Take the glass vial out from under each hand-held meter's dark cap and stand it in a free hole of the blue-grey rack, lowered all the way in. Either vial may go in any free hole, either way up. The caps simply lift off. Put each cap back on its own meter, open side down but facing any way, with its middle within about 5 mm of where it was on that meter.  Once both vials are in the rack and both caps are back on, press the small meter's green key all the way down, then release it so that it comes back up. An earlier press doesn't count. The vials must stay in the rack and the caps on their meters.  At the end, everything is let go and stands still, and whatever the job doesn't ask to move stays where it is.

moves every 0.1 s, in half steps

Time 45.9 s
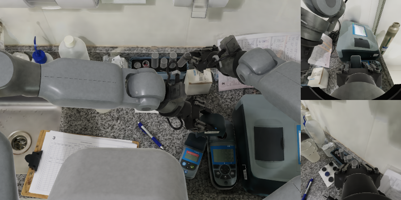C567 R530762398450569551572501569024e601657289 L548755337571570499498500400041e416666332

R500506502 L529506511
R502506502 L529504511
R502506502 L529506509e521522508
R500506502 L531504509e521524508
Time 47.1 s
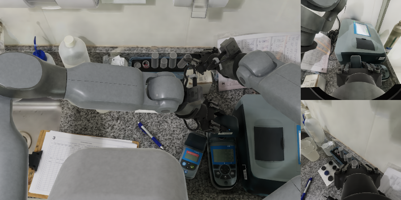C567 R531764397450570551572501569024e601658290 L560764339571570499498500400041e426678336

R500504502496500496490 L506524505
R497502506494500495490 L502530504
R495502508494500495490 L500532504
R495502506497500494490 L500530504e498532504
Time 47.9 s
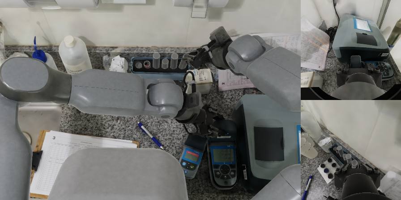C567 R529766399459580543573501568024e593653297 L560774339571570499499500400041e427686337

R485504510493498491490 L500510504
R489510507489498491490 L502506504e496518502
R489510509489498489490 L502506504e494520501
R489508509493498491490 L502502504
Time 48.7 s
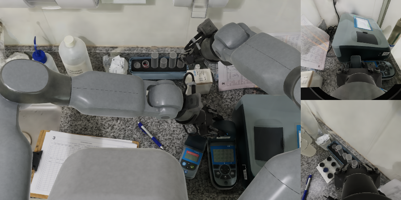C567 R527770401465586536572501569024e583650305 L560775339571570499499500400041e426689337

R502510500
R502510500
R502512500
R502510500
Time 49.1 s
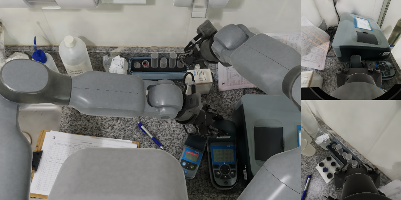C567 R527771401465586536572501569024e583651305 L560775340571570499499500400041e426689337

R502510500 Le496510500
R502510500 Le496510500
R504512500e491498507
R504512500e489498507
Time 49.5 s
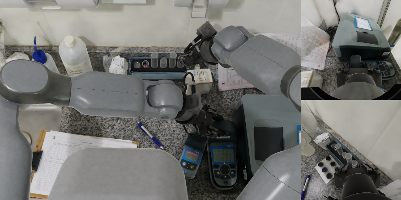C567 R527773401465586536572501569024e582651306 L560775340571570499499500400041e426690337

R502512500
R500508500
R502504498
R502502500
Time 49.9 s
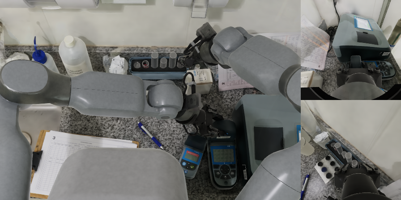C567 R527774401465586536572501569024e581651307 L560775340571570499499500400041e426690337

hold
hold
R502500500500500500514 L500500500500500500518
R502500500500500500508 L500500500500500500518
R502500500500500500506 L500500500500500500514
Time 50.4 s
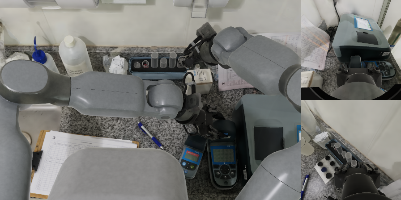C567 R527774401465586536572501569032e581651307 L560775340571570499499500400056e426690337

hold
hold
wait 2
R504490496 L492492501
R507480493 L484484500
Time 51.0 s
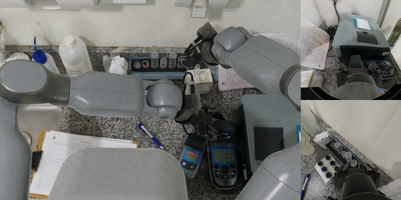C567 R527773401465586536572501569032e582650306 L559774340571570499499500400057e425690337

R509472491 L482476502
R509470489 L482476498
R509470489 L480476498
R509470489 L480476498
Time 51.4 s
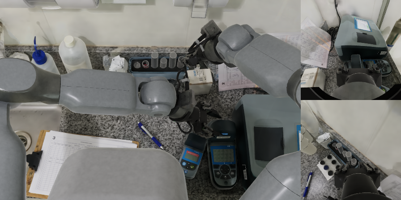C567 R529768399465586536572501569032e584647302 L555770340571570500499500400057e420687336

R507480493 L488484499
R509482491504500502523 L488484499
R512482485505500507523 L482480498e486470497
R516478484505502507517 L480474500e485464494
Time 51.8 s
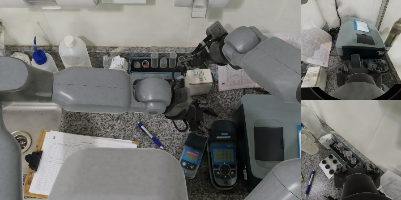C567 R531764397463585538572501569052e587646298 L552766340572570499499500400057e417683336

R518478484505502507505e524492466 L480478500
R516478486507500507500 L480480498
R518480484507500507500 L480480500
R511484487504502504500 L486484499
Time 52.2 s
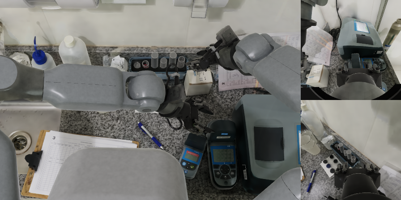C567 R534761394459581542572501569054e592645292 L548762340571570500499500400057e413679335

R505492492 L494492499e498480496
R498496500 Le504484498
hold
hold
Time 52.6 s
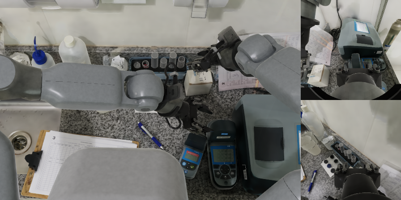C567 R535760393459581542573501569054e593645290 L547762340571570500499500400057e413677334

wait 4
L482506476501496508492
L463510454501492514492
L460510443499492514484
L459510445498492516484e505452490
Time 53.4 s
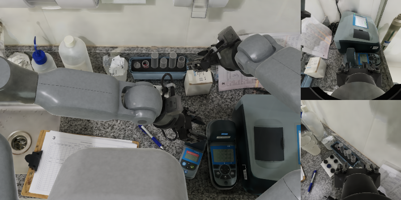C567 R535760393459581542573501569054e593645290 L541764332564576503505499400044e412674333

L458510443500492518484e515438488
L459510451502492516484
L459520447500492516484
L461526448500494516484e525464493
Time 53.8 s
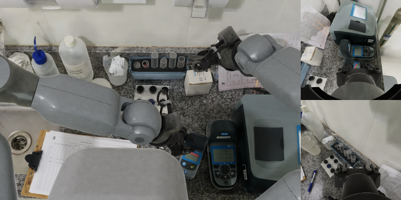C567 R535760393459581542573501569054e593645290 L533767322555583507512500401023e414666332

L467524450499496514485e531462491
L480514478501496508487
L491518487502498502490
L495526487500500500492
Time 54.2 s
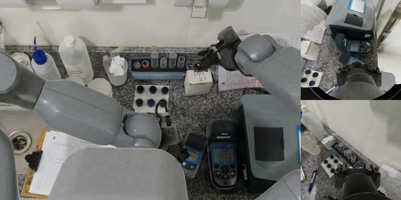C567 R535760393459581542573501569054e593645290 L529771316551586508514501401002e418663331

L494530483
L495524489
L495518491
L497516492
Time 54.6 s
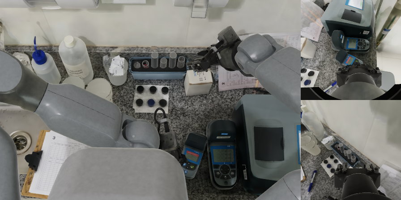C567 R535760393459581542573501569054e593645290 L528775314551586508514500401000e419665332

L497514494
L497514494
L497514494
L499512494
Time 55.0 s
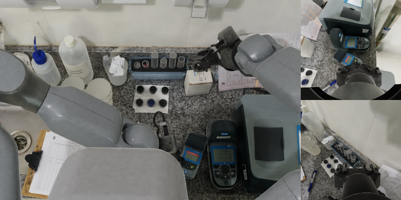C567 R535760393459581542573501569054e593645290 L528778313551586508514500401000e420667333

L498506498
hold
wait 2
L514520503
L525536507
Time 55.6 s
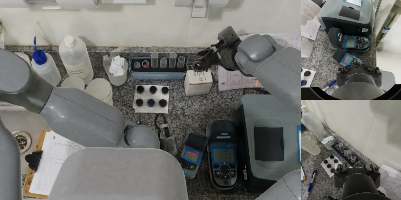C567 R535760393459581542573501569054e593645290 L529781312551586507514500401000e422669334

L521530506
L519524510e509540509
L519524510e507546511
L519522506
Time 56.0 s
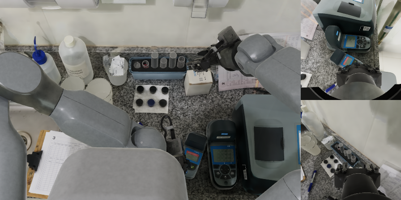C567 R535760393459581542573501569054e593645290 L533786313550586507514500401000e425676335

L517518506
L512516505
L503516506e498530504
L501516506e492532503
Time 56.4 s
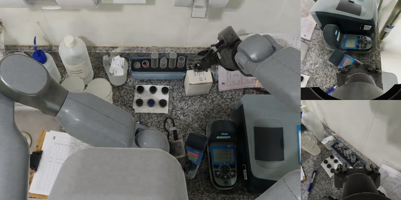C567 R535760393459581542573501569054e593645290 L534790313550586507514501401000e426680336

L502510502
L500508502
L498510504
L496512504
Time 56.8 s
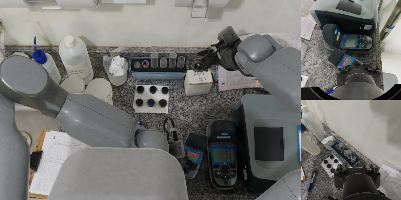C567 R535760393459581542573501569054e593645290 L535791314551585508514501401000e426683336

L494510501e496516502
L494510501e496514502
L494510501
L492510501
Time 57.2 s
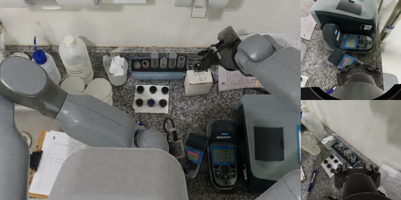C567 R535760393459581542573501569054e593645290 L535791314552585508514501401000e425683336

L492510501
L492510501
L492510501
L492510501
L492510501
L492510501
L492510501
L492510501
L492510501
L488472501502500502509
L484434500502500502509
L476408497500500500533
L460412496500500500528
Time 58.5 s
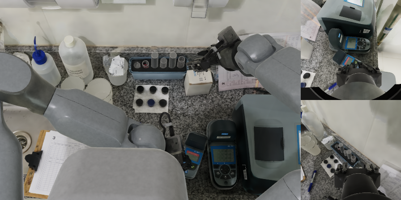C567 R535760393459581542573501569054e593645290 L530779314550586508515501401022e419675334

L448416493502500498540e445410470
L449416489502502498531e448400460
L467452492502502500521
L490484499500500500508
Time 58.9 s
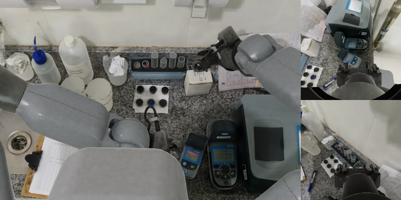C567 R535760393459581542573501569054e593645290 L522766312551586508514501401058e410661329

hold
hold
hold
hold
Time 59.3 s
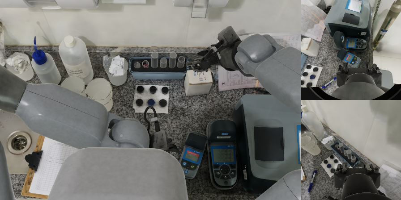C567 R535760393459581542573501569054e593645290 L522766312551586508514501401059e410661329

hold
hold
hold
hold
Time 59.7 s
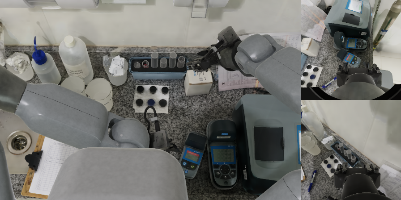C567 R535760393459581542573501569054e593645290 L522766312551586508514501401059e410661329

hold
hold
hold
hold
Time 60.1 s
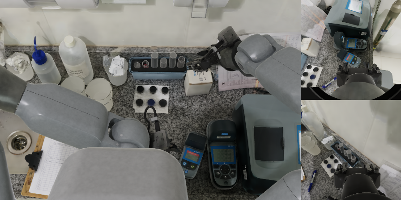C567 R535760393459581542573501569054e593645290 L522766312551586508514501401059e410661329

done
